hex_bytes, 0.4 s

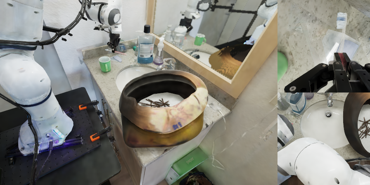R -171 491 961, -13 99 8, 47 -1 88, 9. Camera 565, 2 69 72, 100 -3 0

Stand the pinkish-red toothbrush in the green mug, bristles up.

8037FD7FB805809806FFF
